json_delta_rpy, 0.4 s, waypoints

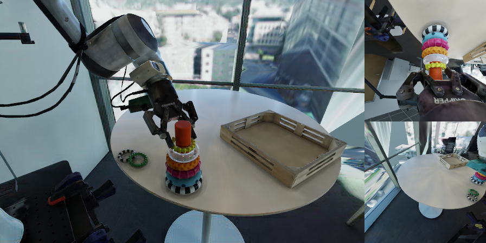R 444 -129 143, -11 -75 -65, 99 -12 -2, 65. Camera 202 -436 416, 54 69 -49, 78 -62 0

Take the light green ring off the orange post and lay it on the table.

{"arm": {"position": {"x": 8.6, "y": 3.6, "z": 96.5}, "rotation": {"roll": -0.6, "pitch": -0.5, "yaw": 0.3}, "grip": 0.50}}
